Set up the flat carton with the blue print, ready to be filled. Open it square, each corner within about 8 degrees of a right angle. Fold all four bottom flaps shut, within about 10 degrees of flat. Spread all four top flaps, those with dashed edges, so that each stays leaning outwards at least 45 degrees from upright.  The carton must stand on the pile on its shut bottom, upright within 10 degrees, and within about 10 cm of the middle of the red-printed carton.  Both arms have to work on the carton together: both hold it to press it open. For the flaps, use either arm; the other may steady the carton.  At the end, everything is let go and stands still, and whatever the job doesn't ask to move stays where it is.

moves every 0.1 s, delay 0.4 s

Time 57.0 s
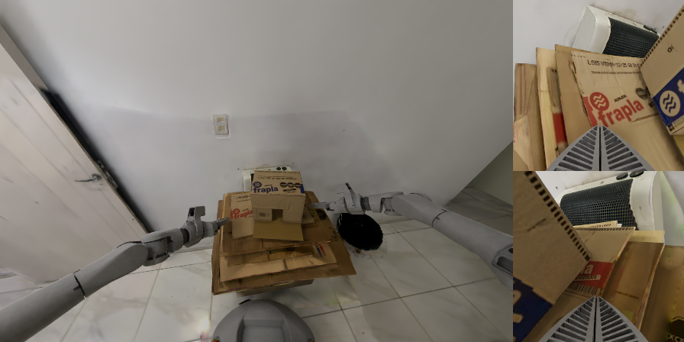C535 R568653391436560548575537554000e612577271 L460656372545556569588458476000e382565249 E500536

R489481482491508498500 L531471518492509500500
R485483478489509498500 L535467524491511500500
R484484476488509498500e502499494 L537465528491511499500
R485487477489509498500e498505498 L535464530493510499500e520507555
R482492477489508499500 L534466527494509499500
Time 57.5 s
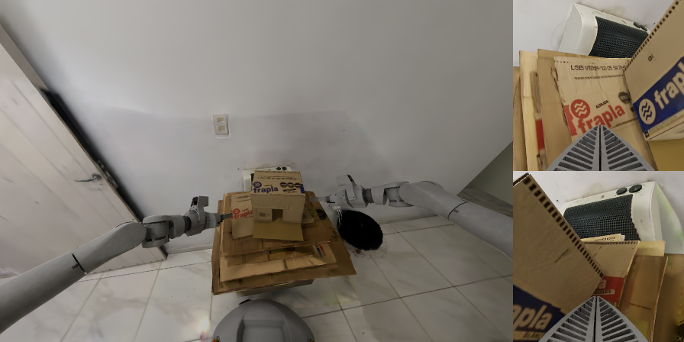C535 R564640389439562550579541546000e617571267 L467646373550562561586456474000e381561256 E500536

R488495484492506499500 L528475519495507499500
R493494492495504499500 L519480516497505499500
R498497497 L510489509
R501497502 L504494504
R502498503
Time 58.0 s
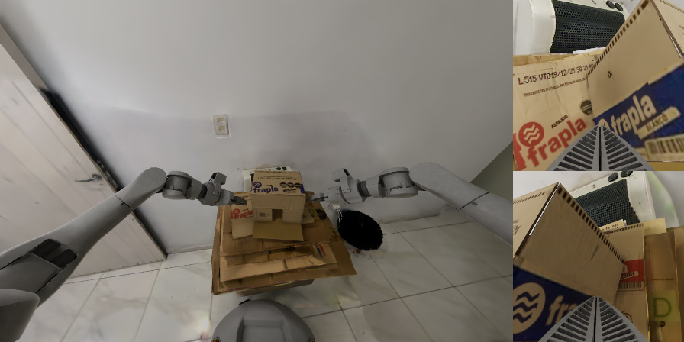C535 R556631380448572546585547523000e619570265 L484635381559570540581451468000e388562279 E500536

R502498503
R502499502
hold
hold
hold
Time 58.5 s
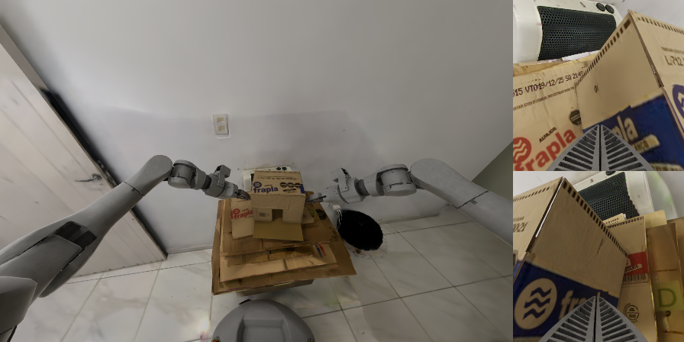C535 R554630378450574545586547520000e618570266 L487631384560571537579450466000e392561287 E500536

hold
R496500500 L504500498
R492501500501499500500 L508500496
R488500500 L511500496
R489501499 L511499498500499499500
R490502499 L510499499
R491501500 L508499500e499497503
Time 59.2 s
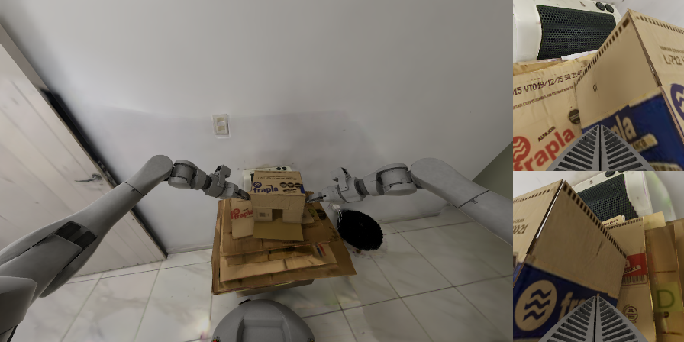C535 R554630378450574545586546520000e618570266 L488631384560571536579450466000e392561287 E500536

R493500500 L506498501e498494503
R493499498 L503496501
R493494497 L503492500
R494490497 L504488499502500499500
R494489498501499501500 L504486499
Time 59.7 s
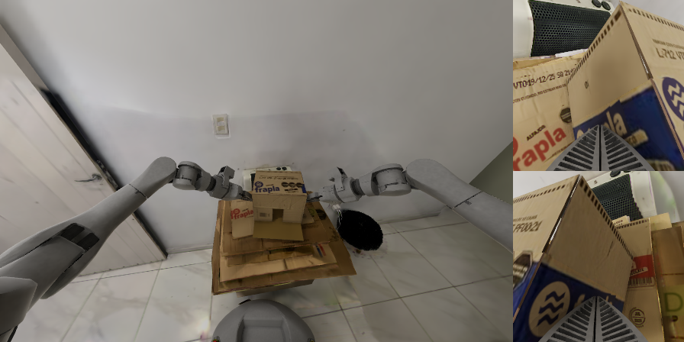C535 R551630378451574546587545520000e617572266 L492632383560571536580450467000e392562287 E500536

R494490497 L504489498
R494495496 L504493498
R495499497 L505495499
R495500497 L505496499
R495500497 L505496499
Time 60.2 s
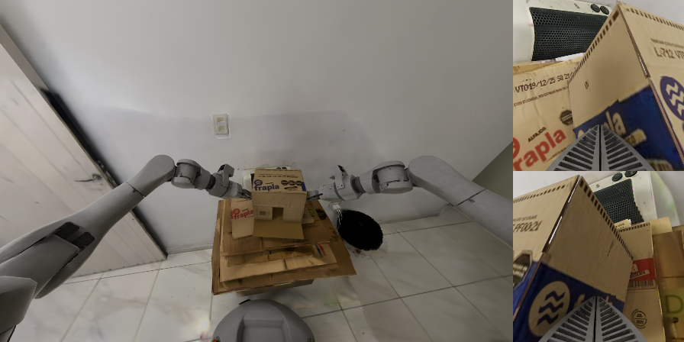C535 R551627378451574546587545521000e618571266 L491628382559571538580451467000e391561286 E500536

R494499498 L504497500
R494499498 L504497500
R494499498 L504497500
R494499498 L504497500
R494499498 L504497500
R494499498 L504497500
R494499498 L504497500
R494499498 L504497500
R494499498 L504497500
R492498504501499502500 L502496506501500499500
R490497511 L500495513502500499500
R488495519502499501500 L498494520503501498500
R487492525503499501500 L497493524503501498500
R486492527504499501500 L496492526503501499500
R486492527504499501500 L495492526504500499500
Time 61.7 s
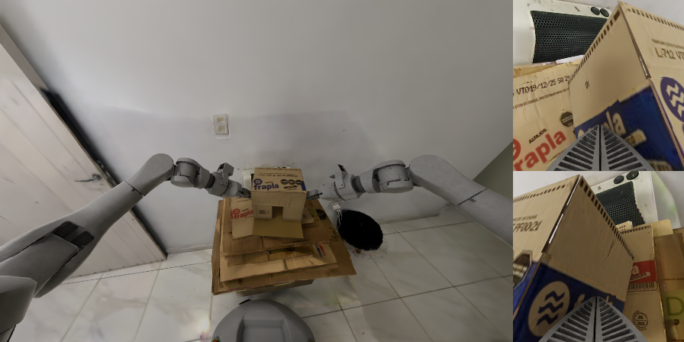C535 R550626379451573547587545521000e617571267 L491627384559571539580451466000e391560287 E500536

R486492526504499501500 L495492526504500499500
R486492525504499501500 L495493526504500499500
R486492526504500501500 L495491527505500498500
R486492528505500501500 L495491529505500498500
R486492525505499501500 L495492526505500499500
